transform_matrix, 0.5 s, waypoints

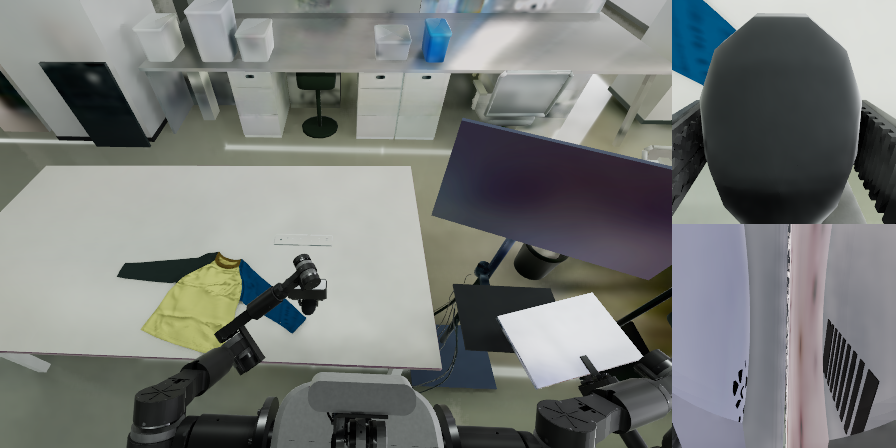R 309 -764 202, 96 27 6, 6 0 -100, 29. L 496 168 185, 0 0 -100, 1 -100 0, 60. Camera -71 23 1336, 64 4 -77, 4 -100 -1
right matrix: 0.265 0.060 0.962 0.309 -0.964 0.001 0.266 -0.764 0.015 -0.998 0.058 0.202; gripper: 0.029
left matrix: 1.000 0.007 -0.004 0.496 0.007 -1.000 0.002 0.168 -0.004 -0.002 -1.000 0.185; gripper: 0.060

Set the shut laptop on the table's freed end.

right matrix: 0.200 0.112 0.973 0.302 -0.980 0.024 0.198 -0.582 -0.002 -0.993 0.115 0.185; gripper: 0.000
left matrix: 1.000 0.001 0.000 0.496 0.001 -1.000 0.001 0.165 0.000 -0.001 -1.000 0.185; gripper: 0.054
